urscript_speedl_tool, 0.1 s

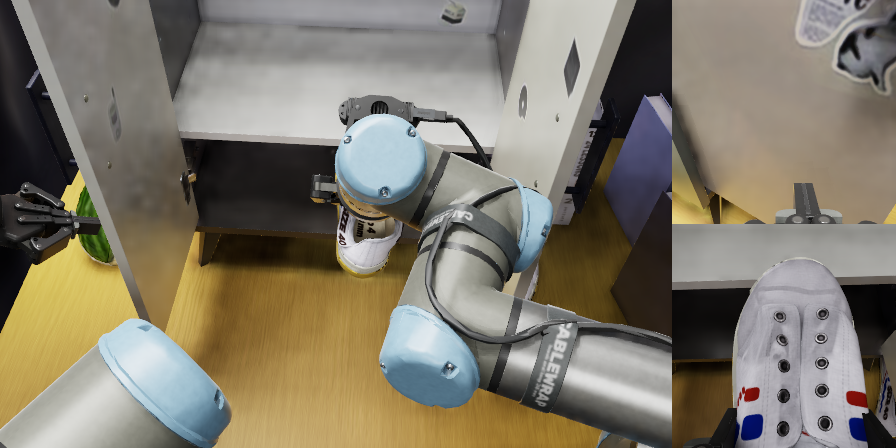R 45 647 600, 4 80 60, 100 2 -9, 76. L -328 691 593, 79 50 35, 40 0 -91, 0. Camera 1039, 0 76 65, 100 0 0

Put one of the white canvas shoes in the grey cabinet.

speedl(in_tool([0.272, -0.018, 0.111, -0.02, -0.06, 0.03]), a=5) # right
rq_move(148) # right
speedl(in_tool([0.000, 0.000, 0.000, 0.00, 0.00, 0.00]), a=5) # left
rq_move(255) # left
